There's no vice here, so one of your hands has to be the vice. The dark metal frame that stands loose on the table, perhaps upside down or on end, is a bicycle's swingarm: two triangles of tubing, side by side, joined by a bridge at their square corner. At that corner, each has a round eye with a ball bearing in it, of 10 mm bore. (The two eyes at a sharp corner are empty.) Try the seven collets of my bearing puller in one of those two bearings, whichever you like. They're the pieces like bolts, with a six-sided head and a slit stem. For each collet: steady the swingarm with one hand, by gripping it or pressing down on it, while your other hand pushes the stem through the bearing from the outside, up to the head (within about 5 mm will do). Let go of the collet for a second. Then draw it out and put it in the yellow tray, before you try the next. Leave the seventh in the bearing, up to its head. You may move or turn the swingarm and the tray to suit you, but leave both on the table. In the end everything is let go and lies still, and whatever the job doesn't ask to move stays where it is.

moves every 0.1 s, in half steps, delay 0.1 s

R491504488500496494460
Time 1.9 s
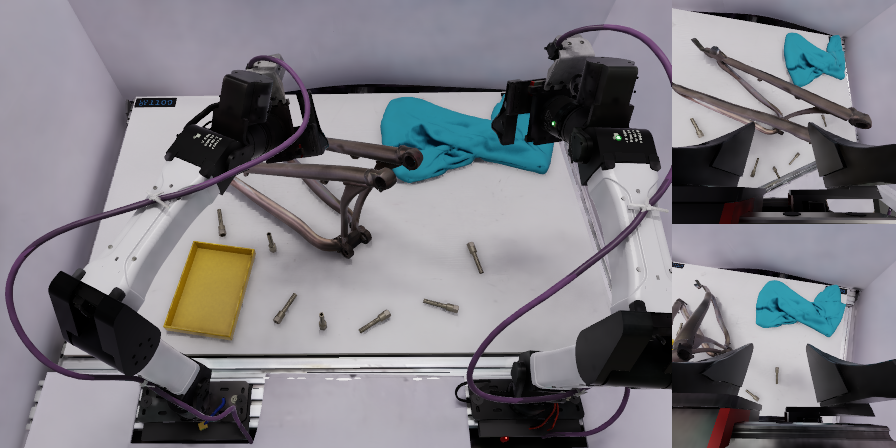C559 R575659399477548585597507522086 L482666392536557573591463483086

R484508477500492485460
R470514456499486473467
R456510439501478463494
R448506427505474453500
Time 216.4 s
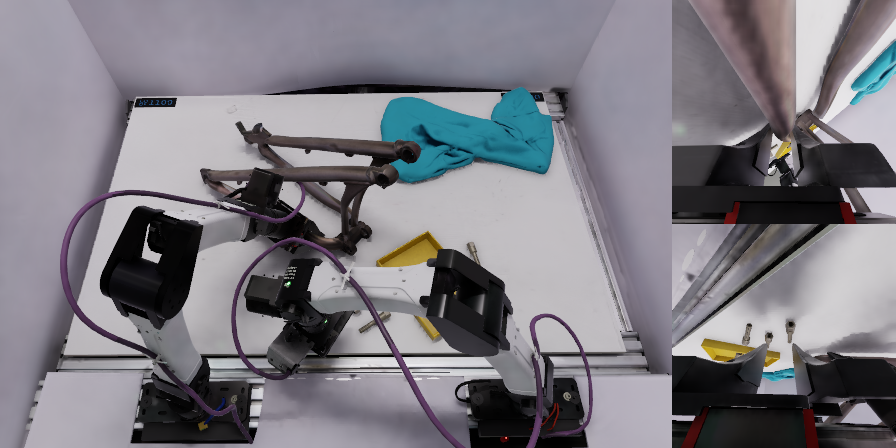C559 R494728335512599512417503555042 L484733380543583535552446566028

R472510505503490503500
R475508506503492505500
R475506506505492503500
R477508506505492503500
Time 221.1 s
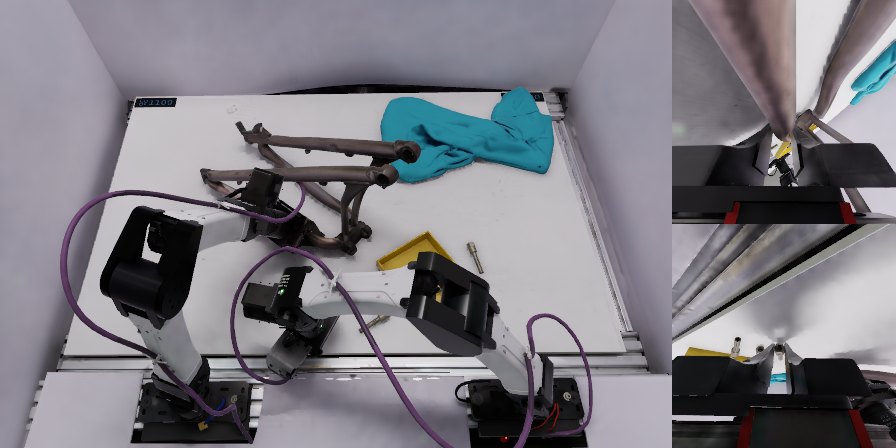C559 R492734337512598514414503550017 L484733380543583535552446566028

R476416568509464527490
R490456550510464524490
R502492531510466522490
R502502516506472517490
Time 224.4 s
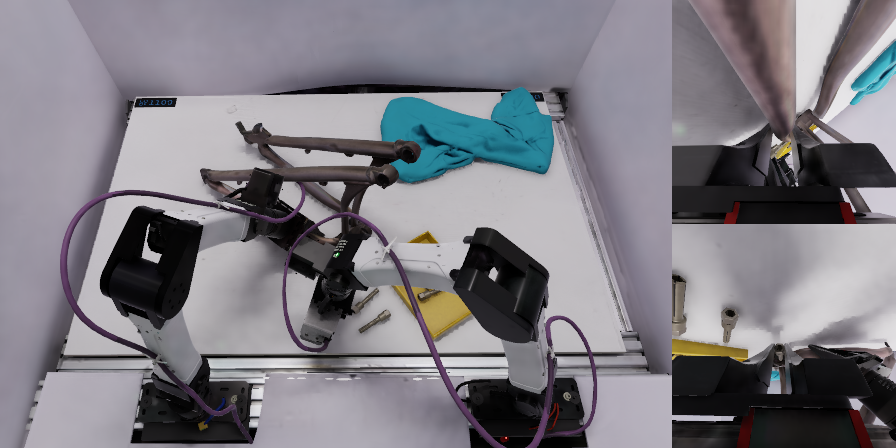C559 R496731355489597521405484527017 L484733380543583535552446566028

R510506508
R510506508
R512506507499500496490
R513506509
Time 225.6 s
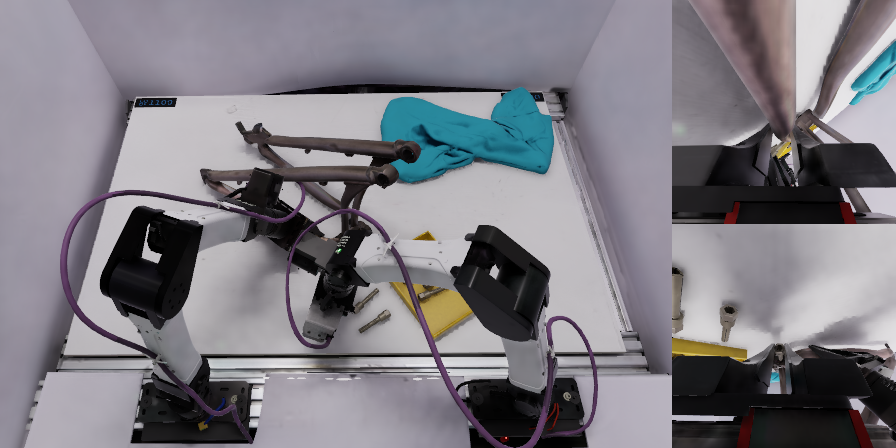C559 R496731356488597519405484526017 L484733380543583535552446566028

R513504503498520500490
R515504502498518500490
R513504503500516498490
R513504503500514498490
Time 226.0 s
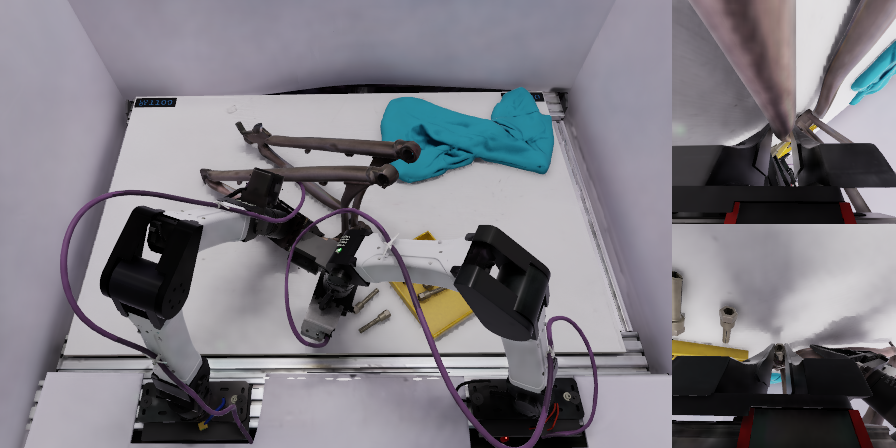C559 R496731356488597519406483529017 L484733380543583535552446566028

R513504503500512498490
R514504505501512498490
R513504503501510496490
R513504503501508496490
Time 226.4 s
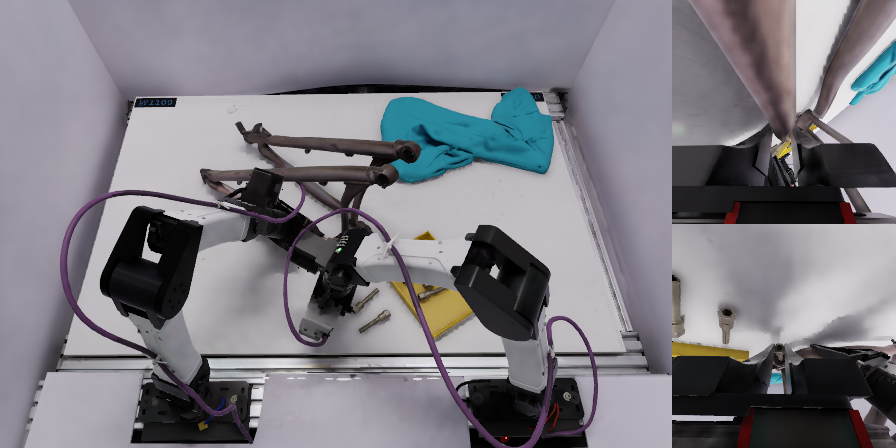C559 R496731356487597519407482531017 L484733380543583535552446566028

R513504503501506496490
R509504502
R509504502
R509504502
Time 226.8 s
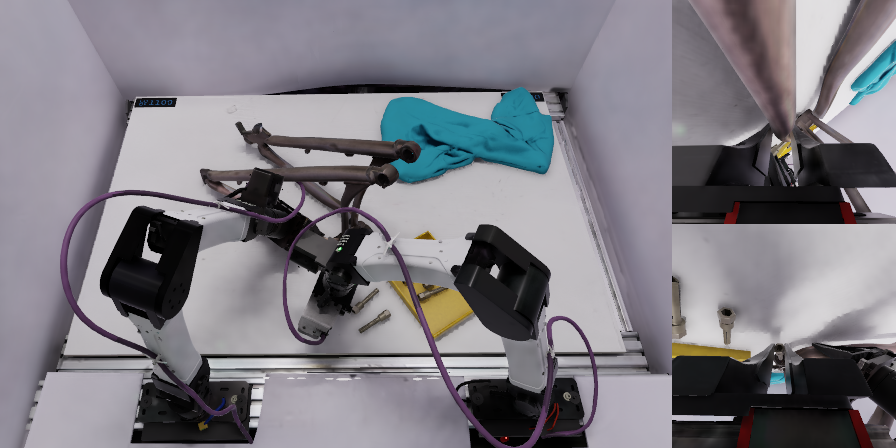C559 R496731356487597519408481534017 L484733380543583535552446566028

R508504500
R508504500
R508504500
R508504500
R508504500
R508504500
R508504500
R506506500504508499490
R504508499506514500490
R497508503508526508490
R493506504507532513490
R488506509509538518490
R486504510509540520490
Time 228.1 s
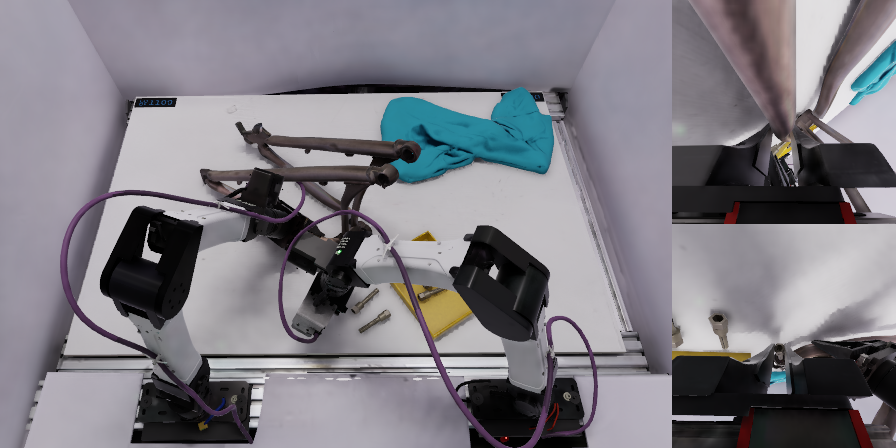C559 R495731357484596523413476542017 L484733380543583535552446566028

R489506507508530516490
R492504508508528515490
R492504508508524515490
R491504506508522515490
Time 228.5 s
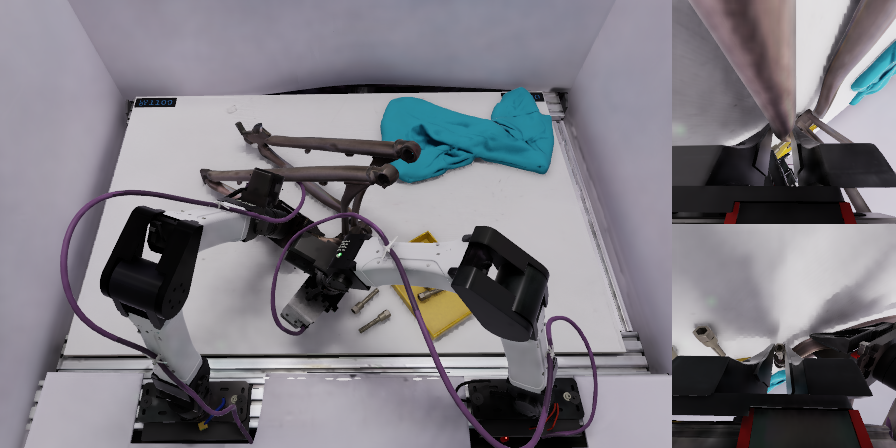C559 R493731359480593529423467554017 L484733380543583535552446566028

R495504505507516511490
R497504505504510507490
R496504501501504504490
R498504500
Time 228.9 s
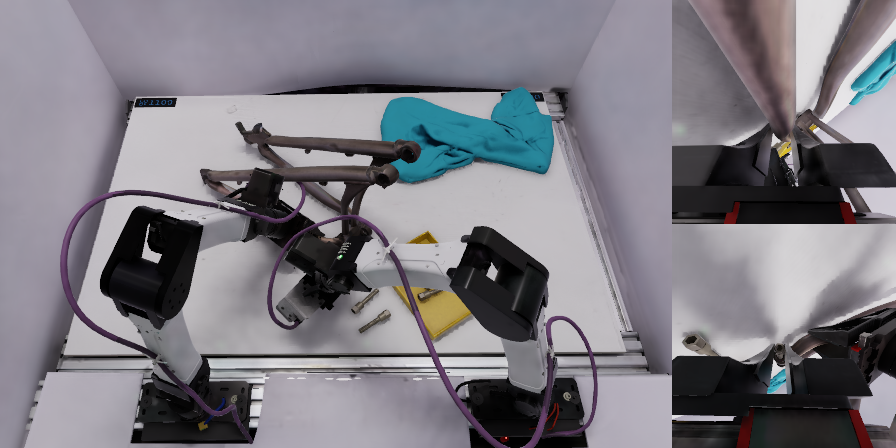C559 R493731361478591534429461559017 L484733380543583535552446566028

hold
hold
hold
hold
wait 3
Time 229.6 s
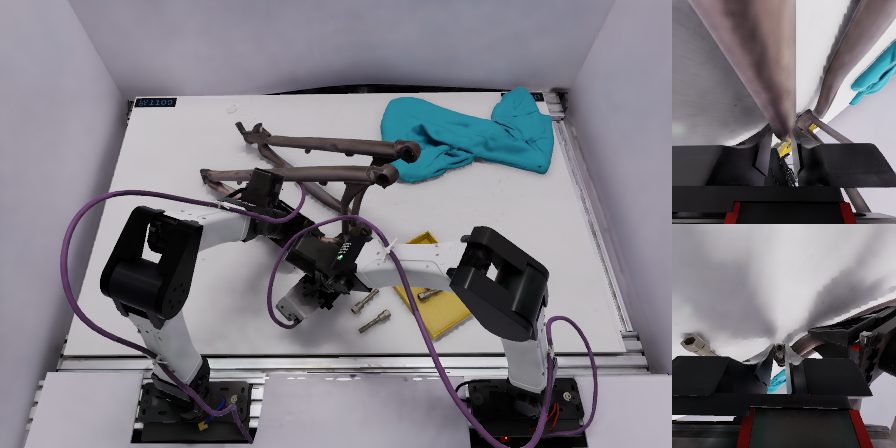C559 R493731361478591535430460559017 L484733380543583535552446566028

hold
R497502497
R497502497
R497502497
R497502497
R497502497
R503504503
R509504512
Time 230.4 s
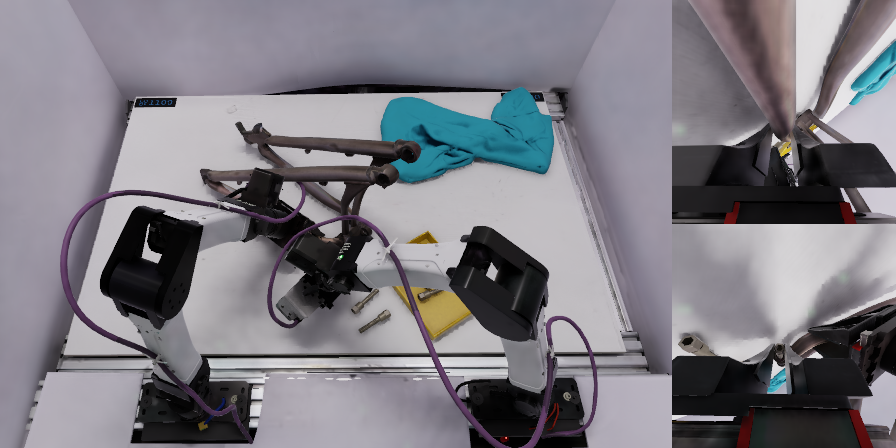C559 R493731362478591536430460559017 L484733380543583535552446566028

R515506519496498499490
R516504523
R509504512
R506504509496496499490
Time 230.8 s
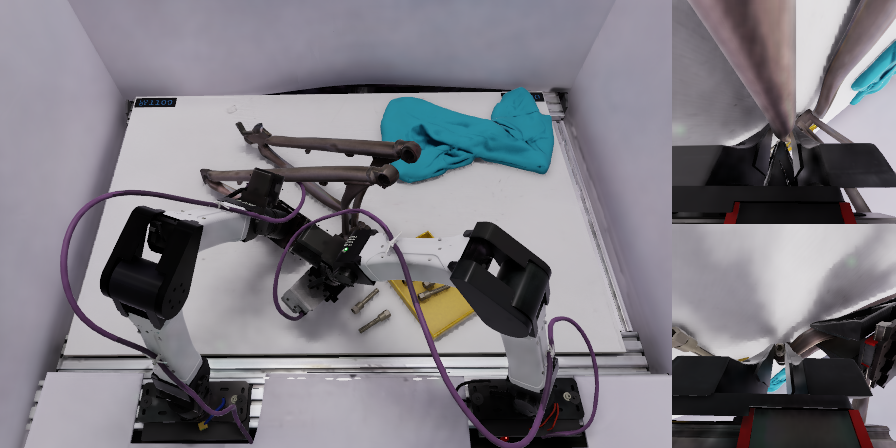C559 R496732366480591536431461560017 L484733380543583535552446566028

R503504505496494501490
R503504505496494501490
R504504509496494501490
R504502507496494501490
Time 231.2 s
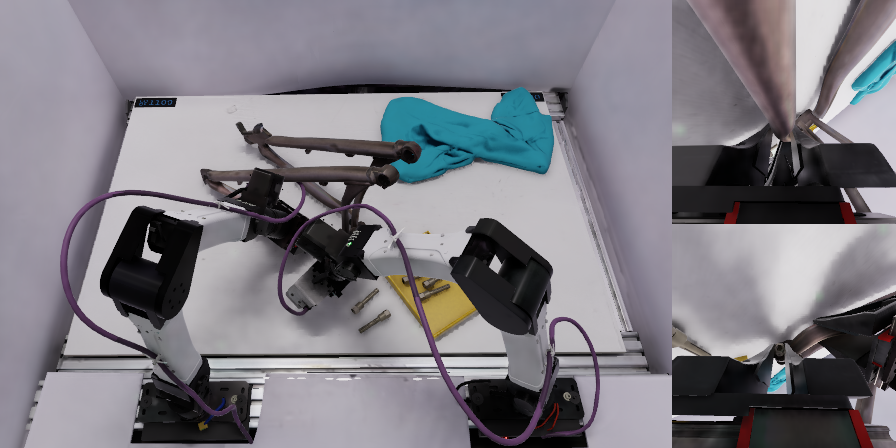C559 R498732368480592535430462561017 L484733379543583534552446566028

R504502507
R504502507
R504502507
R501502506
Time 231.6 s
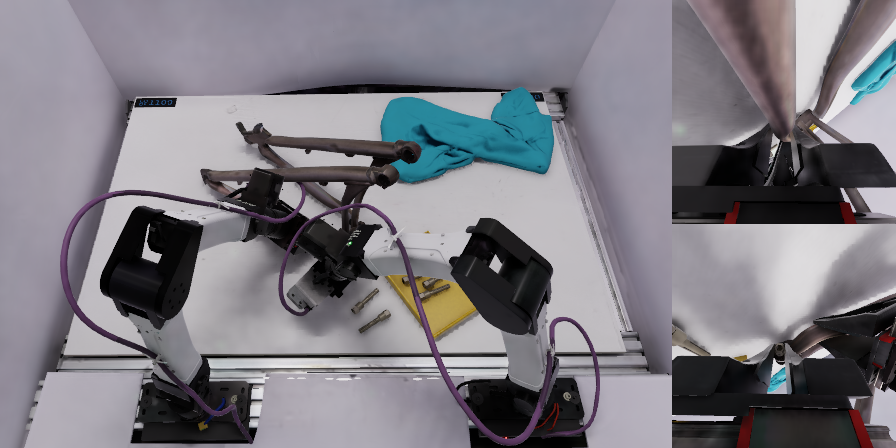C559 R498732368480592535429462560017 L484733379543583534552446566028

R499502502
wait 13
R498502500
R498502499
R498502499497498503514
R498502499497498503507
R498502500497498503506
R492498500
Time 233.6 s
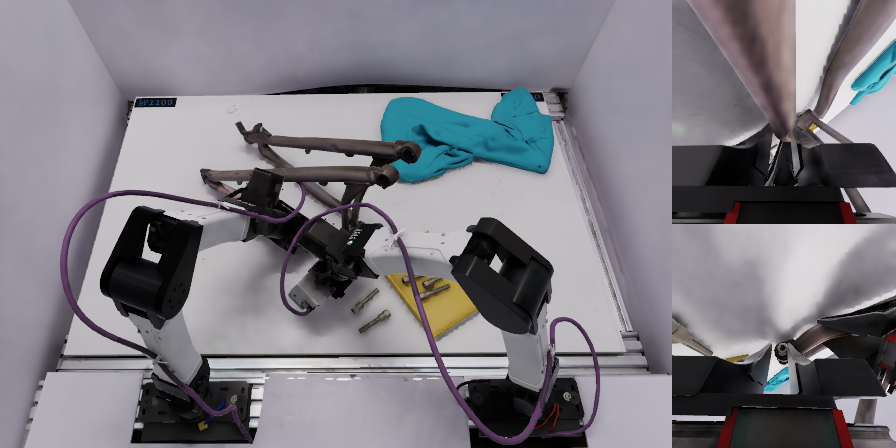C559 R499732367482592534429464560026 L484733380543583535552446566028

R492500500
R492500500
R492500500
R489498497
R486496493500498502500
R488496495500498502505
R488496495500498502505
R488496495
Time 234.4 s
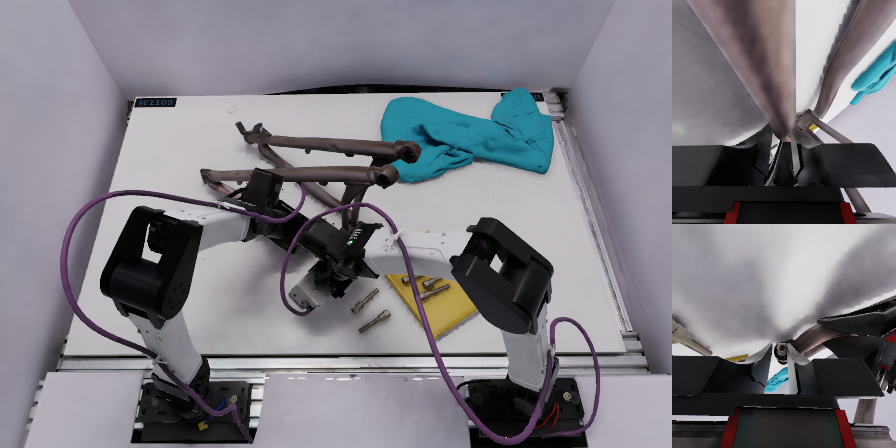C559 R499732367482592533428464560026 L484733380543583535552446566028

R485494498
R485494498
R485494498
R485494498
R485494498
R485494498
R487494497
R487494499
R490494501
R490496501
R490494501
R490496501
R490496502
R492496502
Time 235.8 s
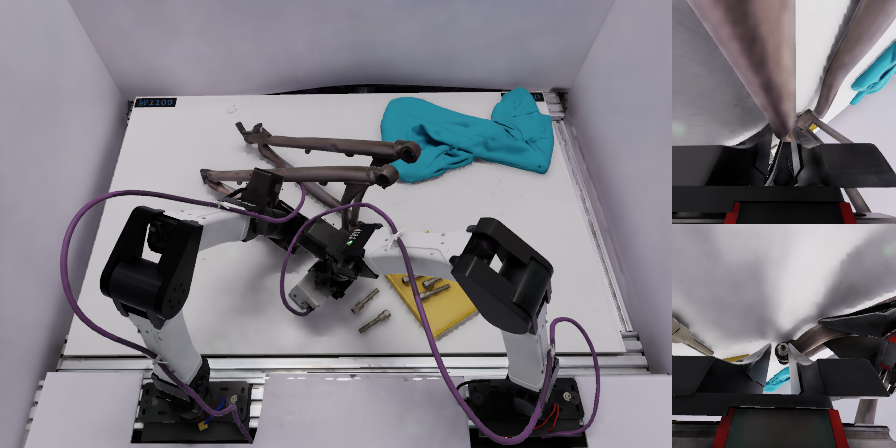C559 R499732367482593533429464560028 L484733380543583535552446566028

R492496502
R494496501
R494498501
R497498503
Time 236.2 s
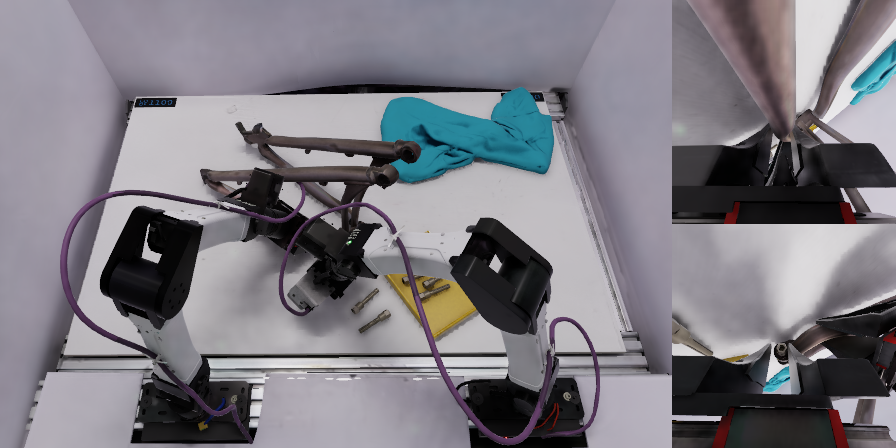C559 R499732367482592533429464560028 L484733380543583535552446566028

R497498503
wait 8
R496498501500498502472
R496498501500498502472
R502500500500500500482
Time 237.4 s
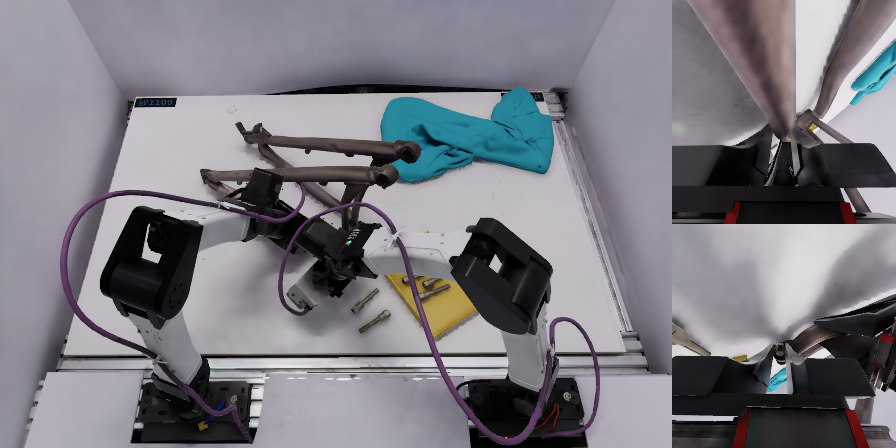C559 R498732368481592534429463560018 L484733380543583535552446566028

R504502499500500498484
R503502497500500498484
R503502497500500498484
R504500499
R504498501501500498490
R498496492
R492496485
R486494477
R480492472504502499490
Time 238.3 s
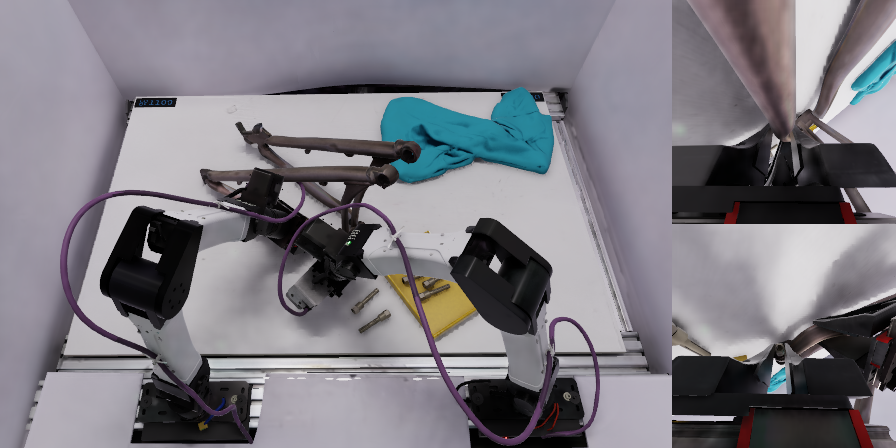C559 R498732367481592534429463559017 L484733380543583535552446566028

R478492469
R475490467503504503490
R476490469503504503490
R476490469503506505490
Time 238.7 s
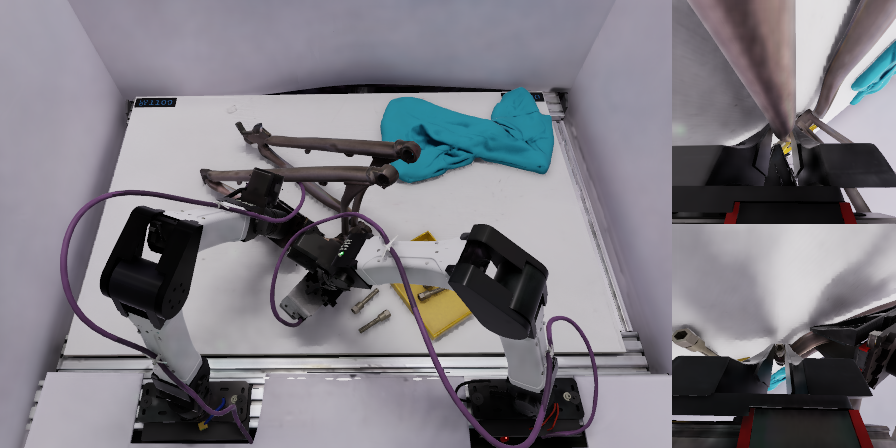C559 R494731362481592535427462558017 L484733380543583535552446566028

R476488469503506505490
R476488471503506505490
R480490476503506505490
R483490482503506505490
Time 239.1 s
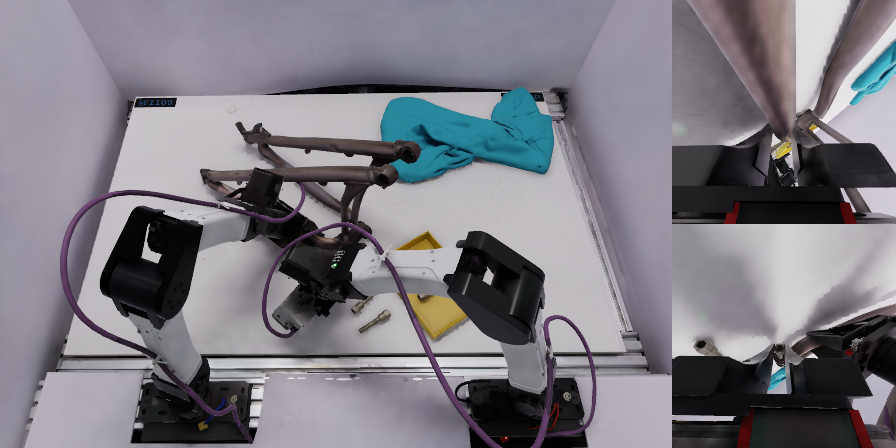C559 R491730358479591536427461556017 L484733380543583535552446566028

R492494484503508503490
R498496486503510503490
R498494486505510503490
R497494486505510503490
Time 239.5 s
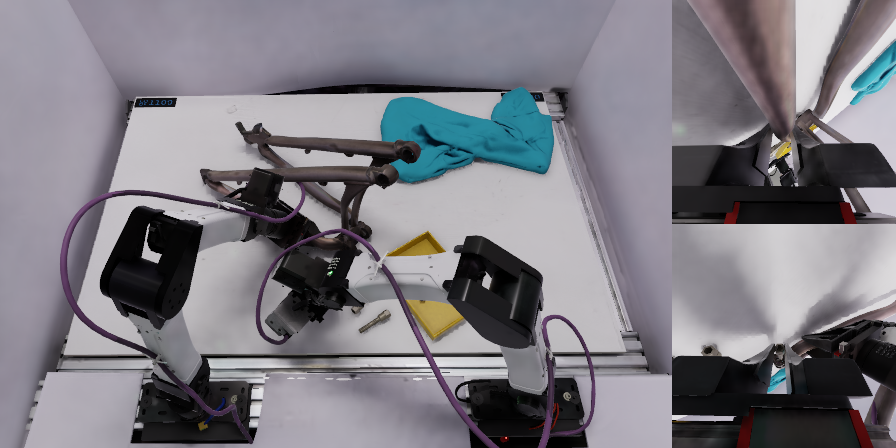C559 R487730355476590537428458556017 L484733380543583535552446566028

R501496489504508501490
R505496495502508500490
R510498499502508500490
R511498501501508498490
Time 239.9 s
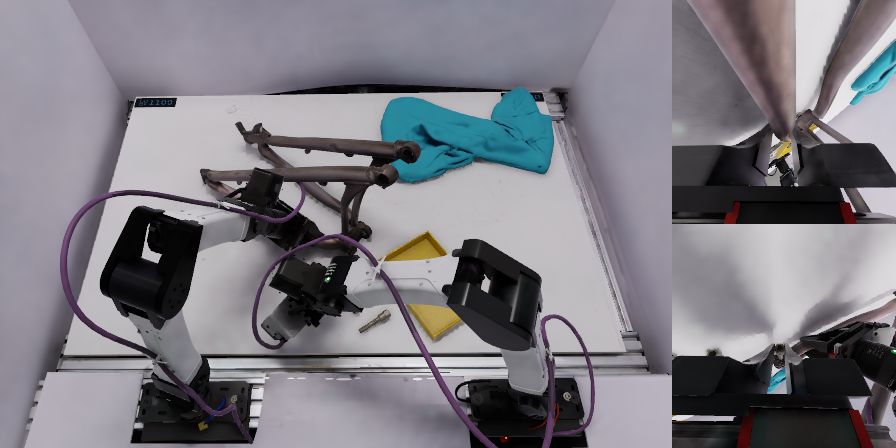C559 R486729353475589538429456556017 L484733380543583535552446566028

R511498501501508498490
R511498501501508498490
R511498501501508498490
R508498500
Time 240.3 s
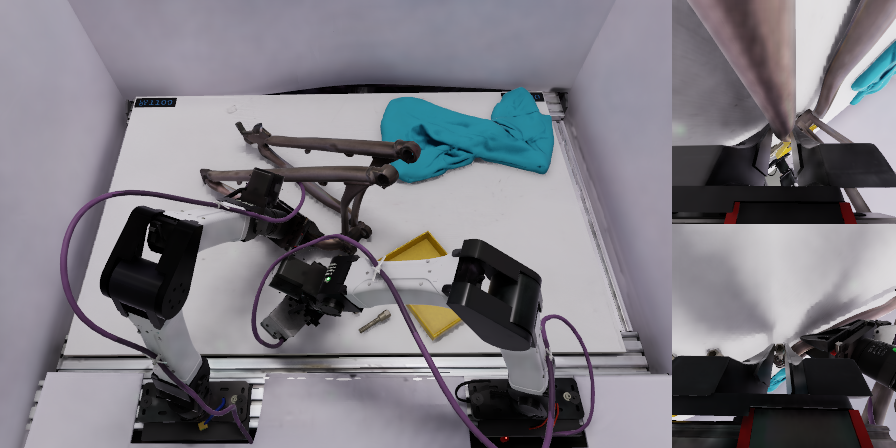C559 R486729353475589539431456557017 L484733380543583535552446566028

R508500498
R505500497
R503502497
hold
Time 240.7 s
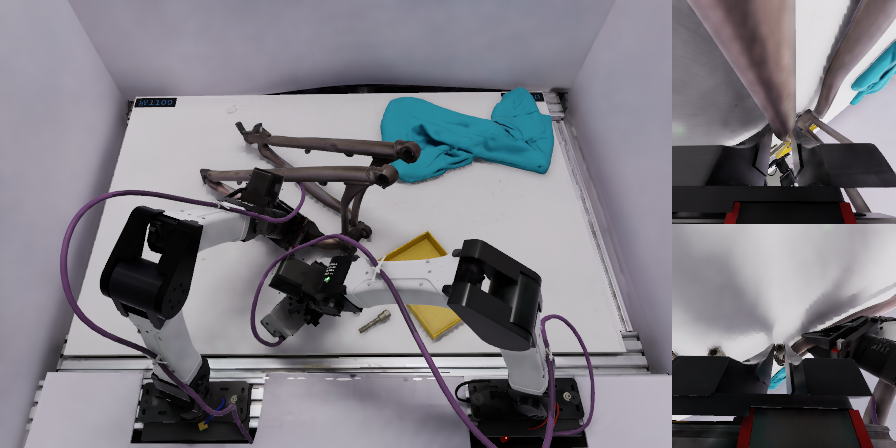C559 R487729353477589540432456558017 L484733380543583535552446566028

hold
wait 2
R502484493
R507468486497500497490
R530452482494506493490
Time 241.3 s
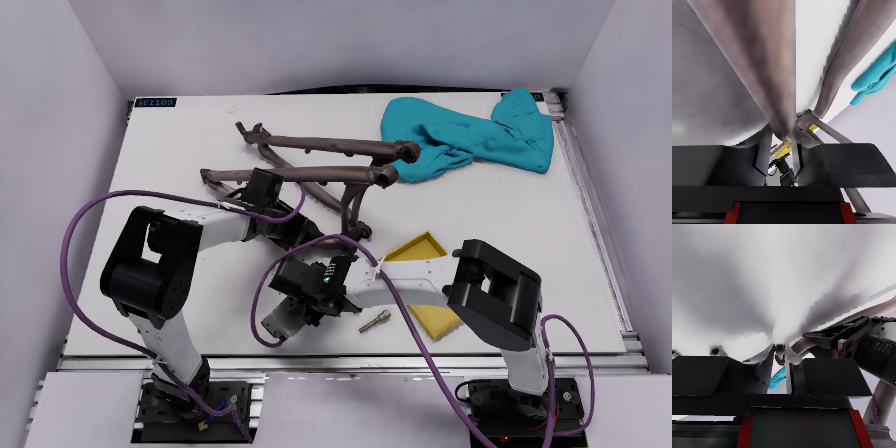C559 R487729353478589539431457558017 L484733380543583535552446566028

R555438480491512490490
R582440481489516488490
R599440483486520487490
R600450487487520489490
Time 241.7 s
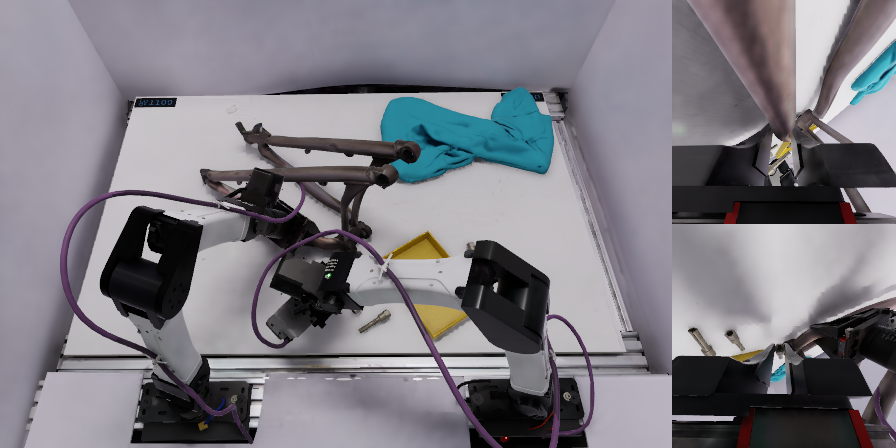C559 R493723350484592537431463562017 L484733380543583535552446566028

R608468487482522486490
R616486487480524485490
R624500483477524483490
R628510478477524483490
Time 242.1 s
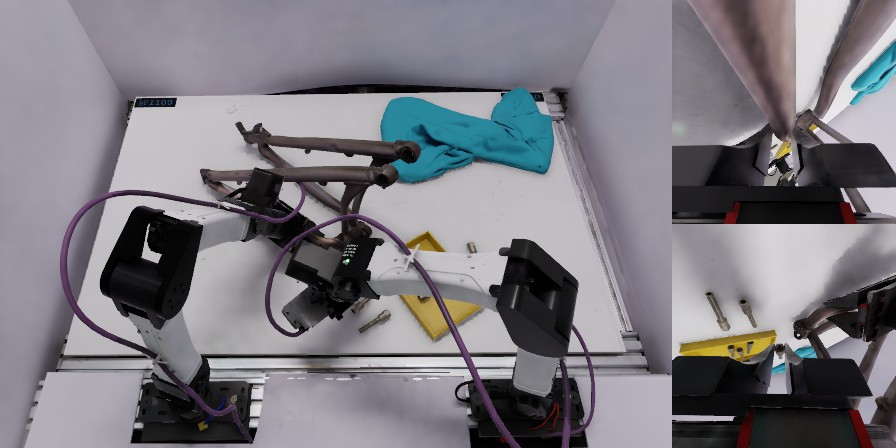C559 R505717350492594534436469570017 L484733380543583535552446566028

R626512476475524484490
R620512478476524486490
R618516476476526486490
R619522474476526486490
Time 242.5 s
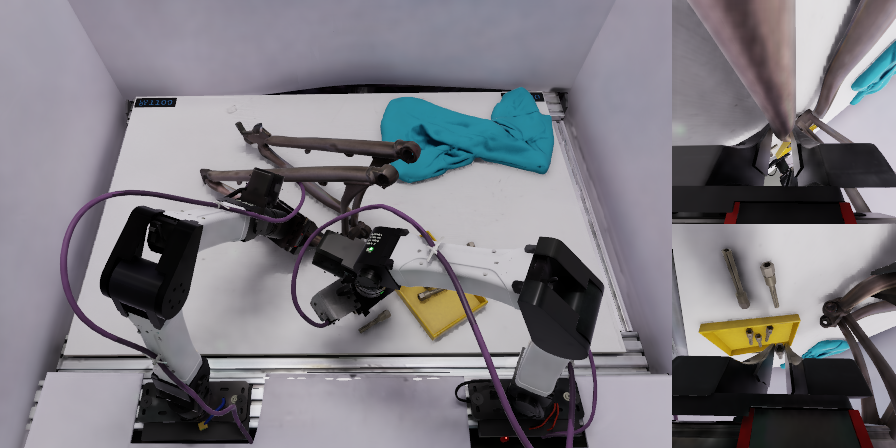C559 R520717349502596527443479579017 L484733380543583535552446566028

R616526470476524486490
R610538462476524486490
R597542459478524485490
R584544456478522487490
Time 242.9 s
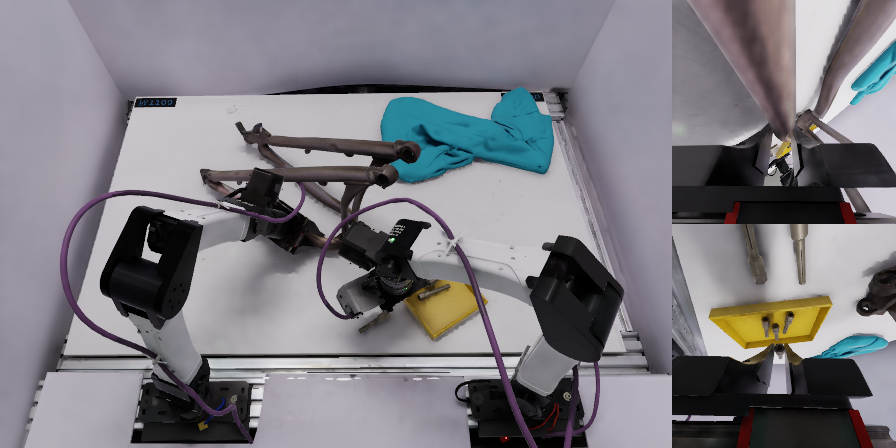C559 R534721348512597519452488587017 L484733380543583535552446566028

R558532462483516490490
R545534468486514493490
R536536470486510495490
R536542470486510495490
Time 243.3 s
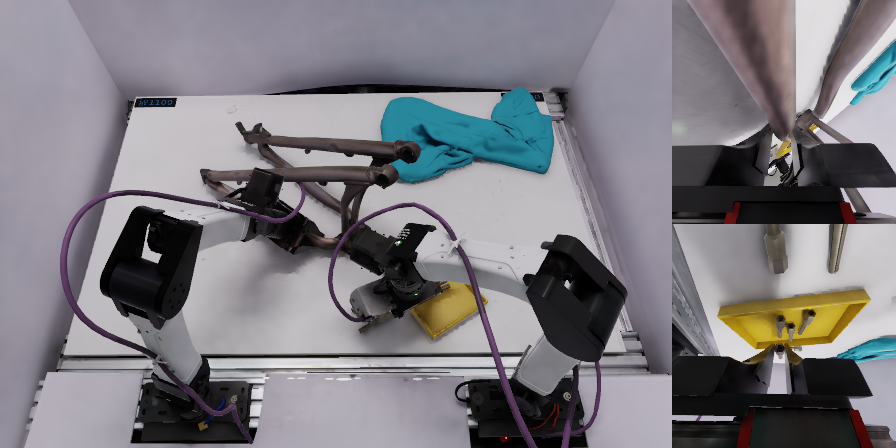C559 R541725345517597514457494590017 L484733380543583535552446566028

R532540473487510497490
R527538477489508497490
R524536480489508497490
R522538480489506497490
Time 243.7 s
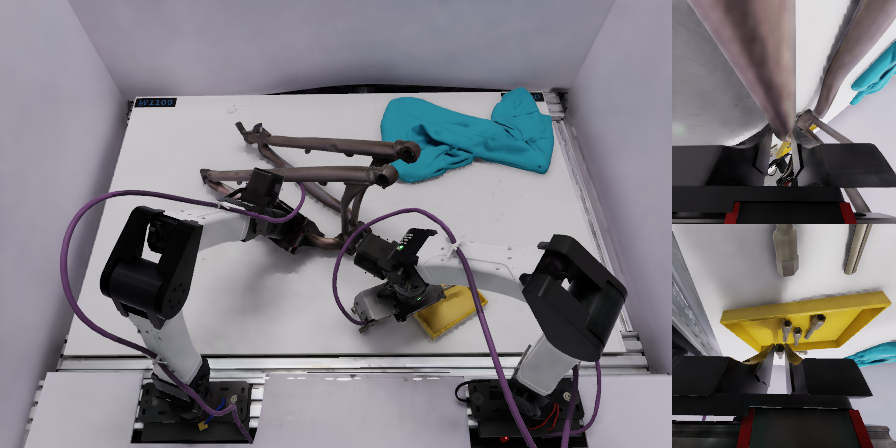C559 R543728344518598513459496591017 L484733380543583535552446566028

R522538480489506497490
R523538478489506497490
R523532478489506497490
R524526480489506497490
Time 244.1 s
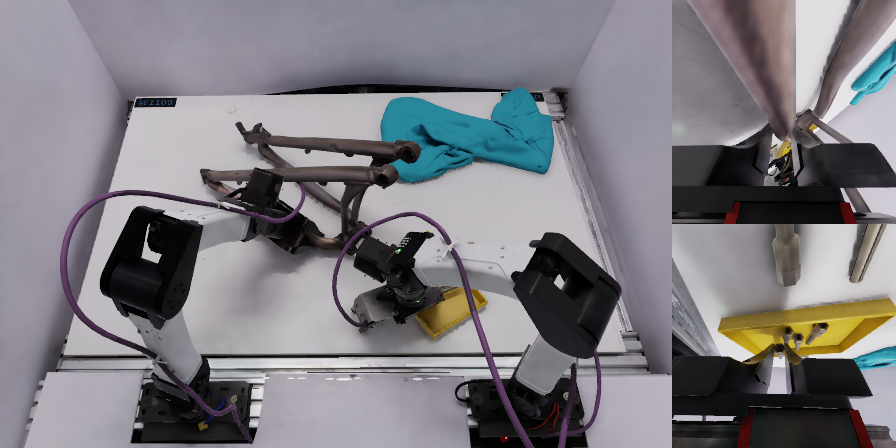C559 R543731344518598512459496591017 L484733380543583535552446566028

R522520480489504497490
R522518480489504497490
R524518480489504497490
R524518480489504497490
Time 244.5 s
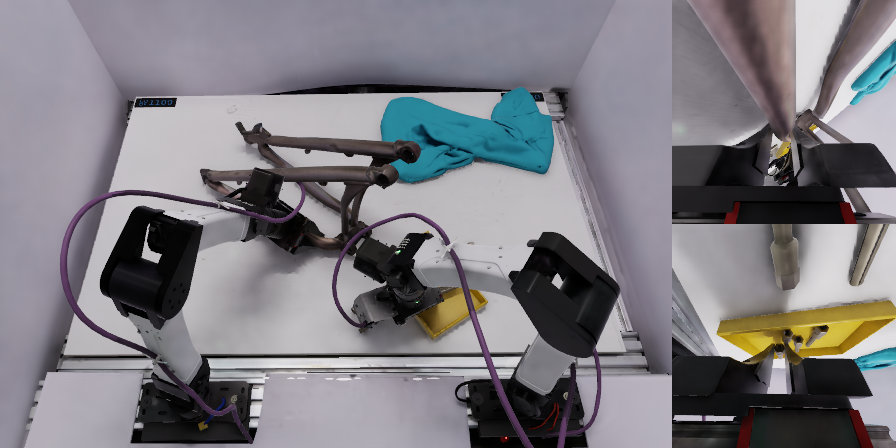C559 R543732344518598512460496591017 L484733380543583535552446566028

R522516480491504496490
R518512483493504496490
R517512485493502496490
R517512485493502496490
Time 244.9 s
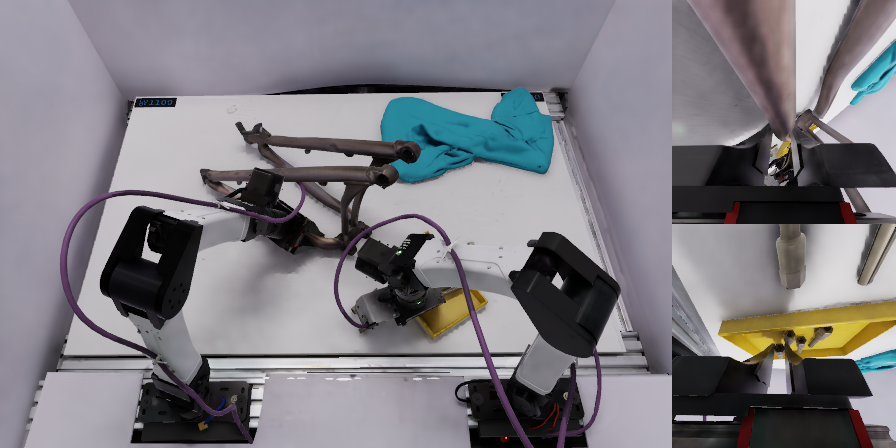C559 R544732344518598512460497592017 L484733380543583535552446566028

R517512485493502496490
R517512485493502496490
R517512485493502496490
R517512485493502496490
R517512485493502496490
R517512485493502496490
R517512485493502496490
R517512485493502496514
R517512485493502496511
R517512485493502496510
R514512488493502498500
R512512489493502498500
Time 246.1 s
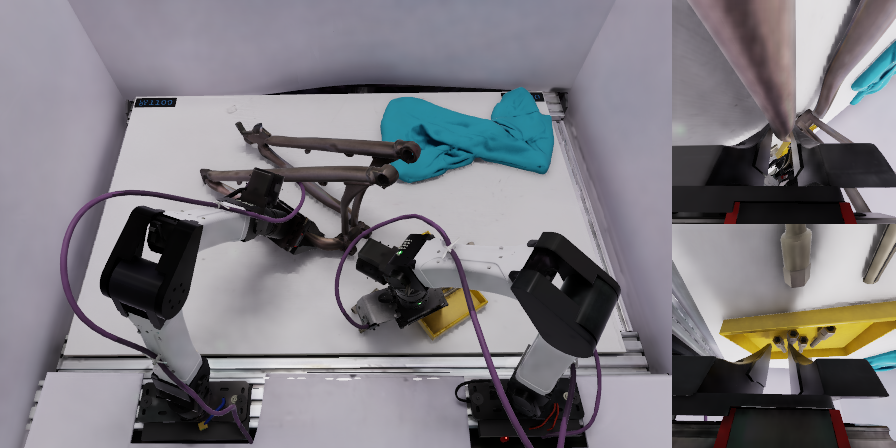C559 R544732343519598511460497592028 L484733380543583535552446566028

R512512489493502498500
R511506487494502500500
R503496489
R495480495
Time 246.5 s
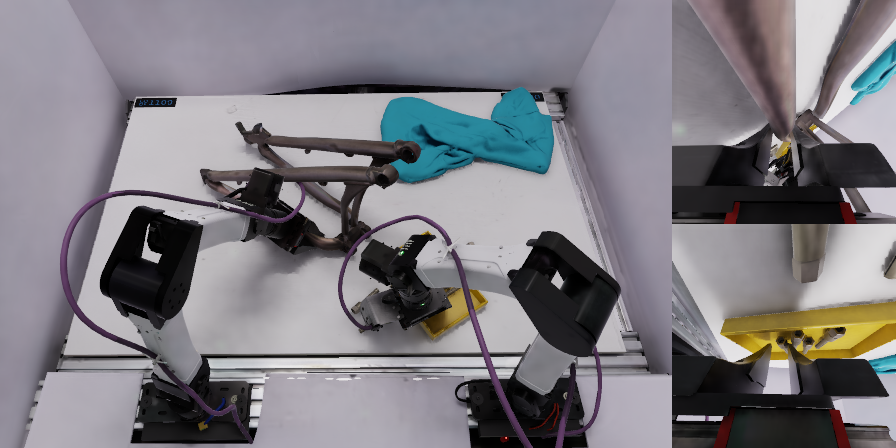C559 R547734342521597509462500592028 L484733380543583535552446566028

R493466498
R489454497499498502515
R485442500499498502515
R466428503501492506511
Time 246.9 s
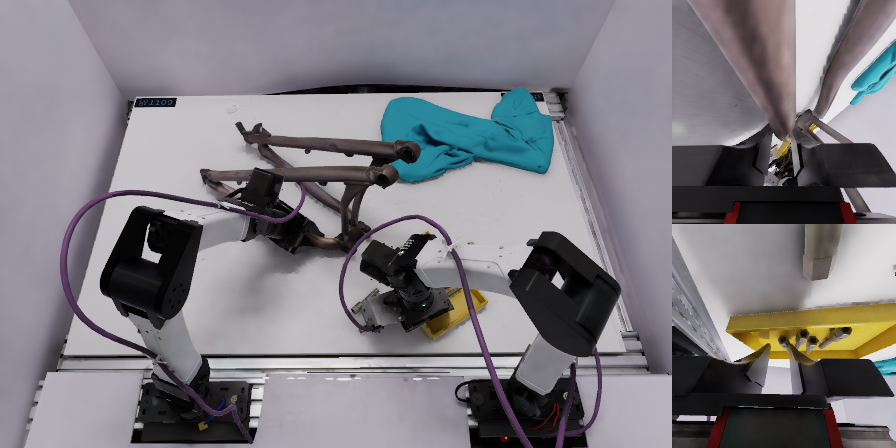C559 R547733341522597507462503592036 L484733380543583535552446566028

R451422502504488507500
R429426497501482506500
R415432491501476506500
R423446489499478504500
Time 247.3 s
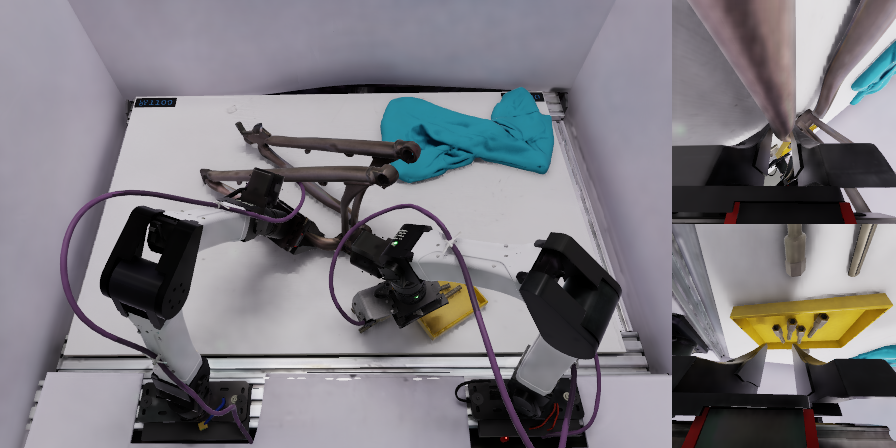C559 R540724342519598509458500591042 L484733380543583535552446566028

R424470484498476500500
R423486482495476497500
R411492483498472499500
R401500486499470502500
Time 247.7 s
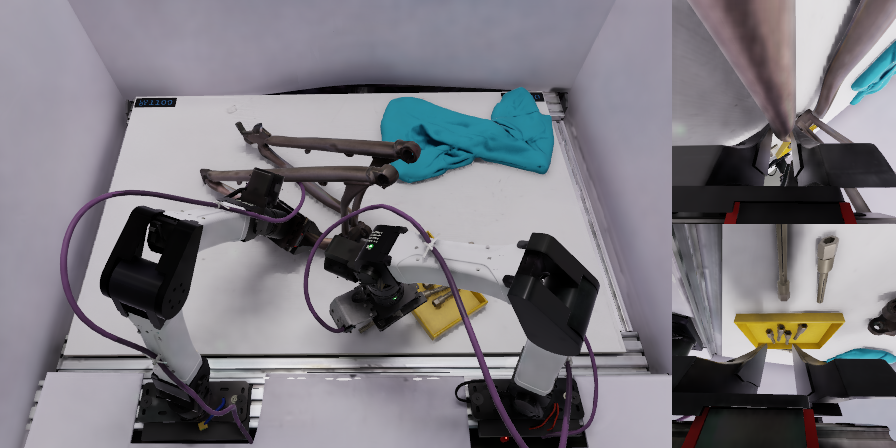C559 R529722341518598510449501586042 L484733380543583535552446566028

R406504487499470504500
R413506489499472504500
R434500494499478504500
R439498497500480506500
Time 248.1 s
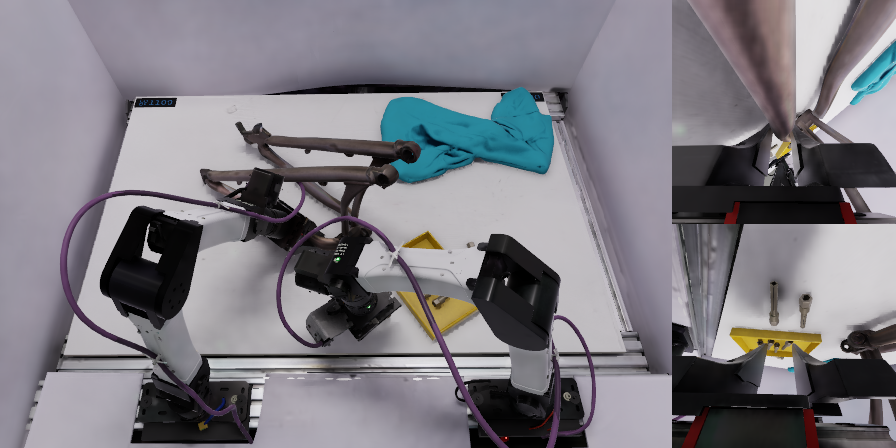C559 R518725339518598510439503580042 L484733380543583535552446566028

R444496498502482508500
R439496497502482508500
R441498494502482508500
R447496495502484508500
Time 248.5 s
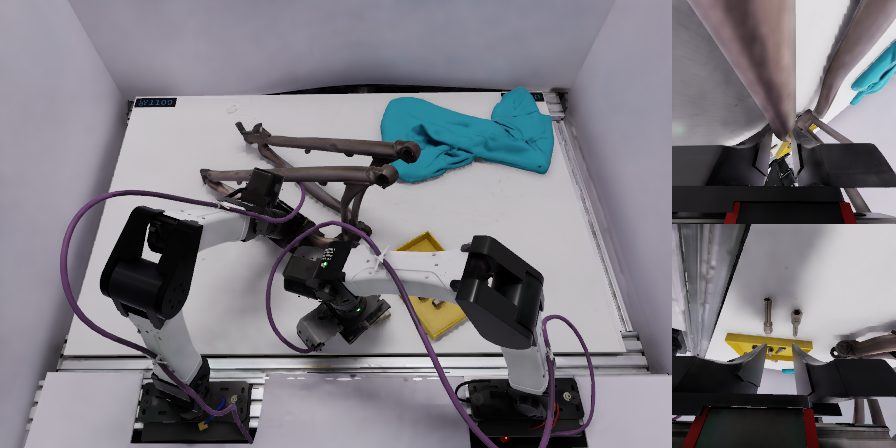C559 R513727339518598510436503577042 L484733380543583535552446566028

R454496497502486508500
R458496498502486508500
R458498498502486508500
R458500496502486508500
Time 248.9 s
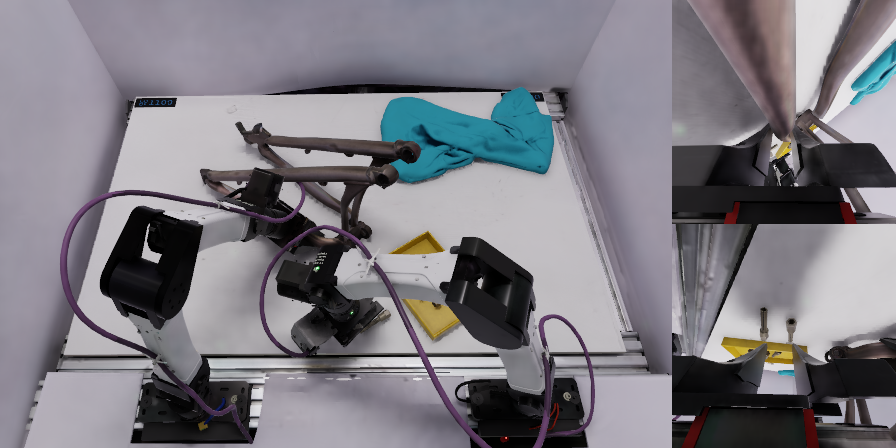C559 R510729339517598511434504575042 L484733380543583535552446566028

R456498497502488508500
R460494498502488508500
R463488499502490510500
R468486498502490510500
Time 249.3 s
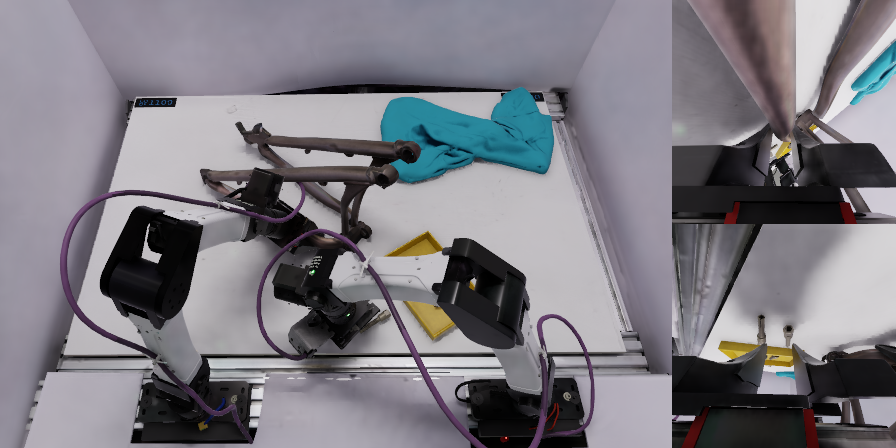C559 R508731338517598511432504573042 L484733380543583535552446566028

R470484497502490508500
R470484497502490508500
R472484497502490508500
R476484496501492506500
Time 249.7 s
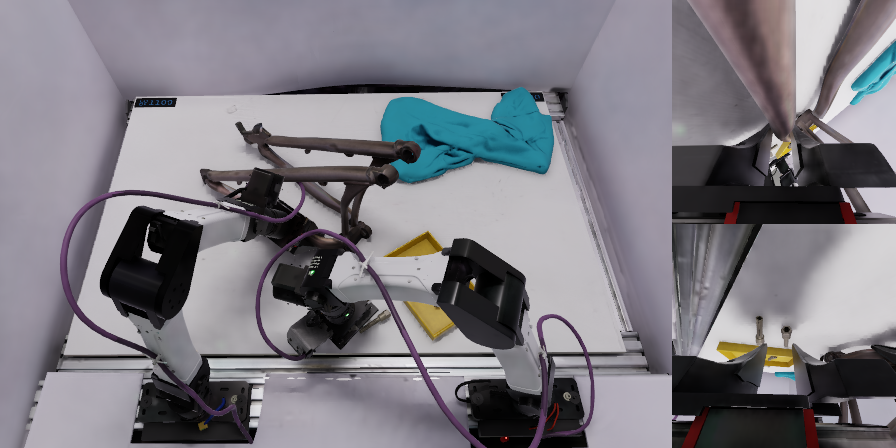C559 R507730338516598511431503573042 L484733380543583535552446566028

R483488498501496504500
R492492500
R500496502
R506500499
